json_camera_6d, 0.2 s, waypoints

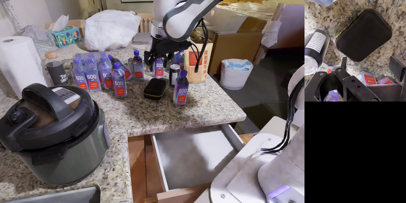R 27 -162 801, -7 66 75, -91 27 -32, 71. Camera 522, 0 -79 -62
{"arm": {"position": [0.027, -0.162, 0.801], "rotation": [0.412, 0.703, -0.579, -0.909, 0.271, -0.318], "gripper": 0.071}}

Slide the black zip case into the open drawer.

{"arm": {"position": [0.014, -0.158, 0.843], "rotation": [0.469, 0.666, -0.581, -0.883, 0.326, -0.339], "gripper": 0.085}}
